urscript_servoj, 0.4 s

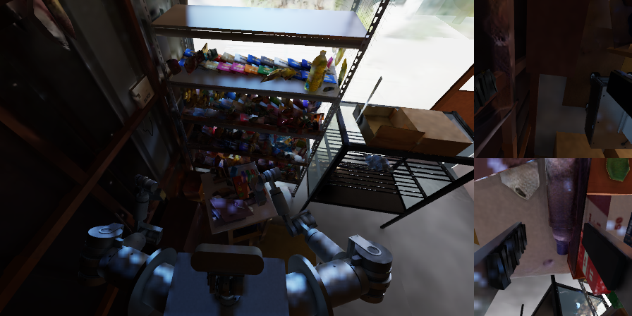R joints 143 -94 -104 -66 2 116 -81, 492 -122 100, 10 4 -99, 93 34 10, 48. L joints 56 73 -86 -107 -13 141 -21, 419 535 117, 3 1 -100, -1 -100 -1, 96. Camera -101 -24 1290, 62 3 -79, 5 -100 0
servoj([2.4989, -1.6342, -1.8146, -1.1432, 0.0358, 2.0205, -1.4124]) # right
rq_move(128) # right
servoj([0.9711, 1.2706, -1.5031, -1.8762, -0.2313, 2.4622, -0.3580]) # left
rq_move(0) # left

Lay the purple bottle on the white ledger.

servoj([2.4733, -1.6214, -1.8168, -1.1237, 0.0399, 1.9730, -1.4155]) # right
